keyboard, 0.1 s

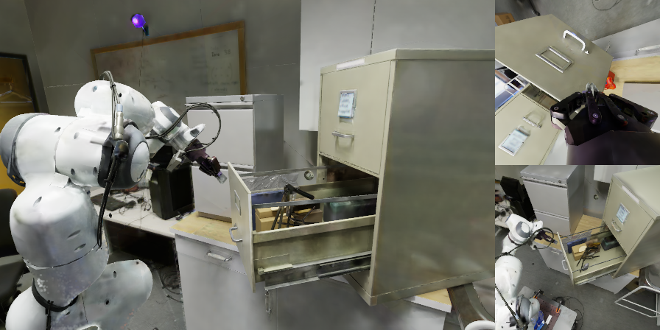R -106 278 898, 66 76 1, -50 42 76, 0. Camera 662, -1 25 97, 100 3 0

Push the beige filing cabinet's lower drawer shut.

> x1
